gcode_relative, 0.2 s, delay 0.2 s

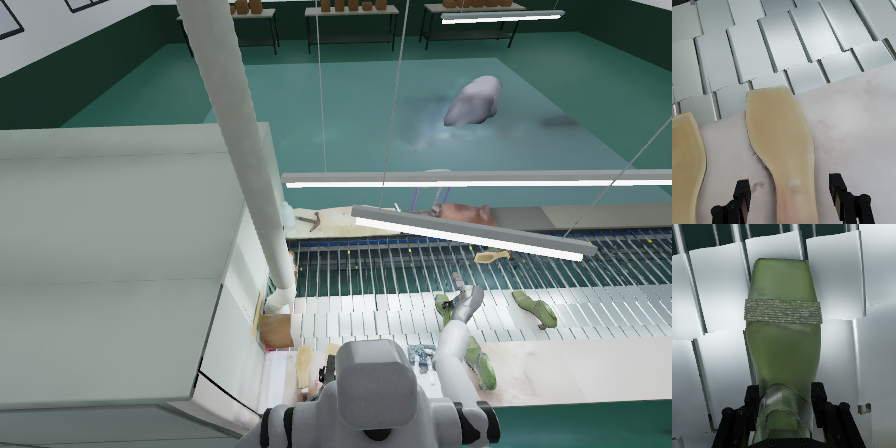R 525 -472 56, 27 -4 -96, -10 -99 1, 43. L 240 111 97, 69 -14 -71, -23 -97 -3, 65. Camera -95 79 1362, 68 0 -74, -2 -100 -2

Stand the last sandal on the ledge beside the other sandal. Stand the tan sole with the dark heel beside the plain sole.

T1 G91 G1 X0.2 Y0.1 Z0.0 A0.2 B-0.1 C0.3 S72.3
T2 G91 G1 X0.0 Y0.0 Z0.0 A0.0 B0.0 C0.0 S66.3
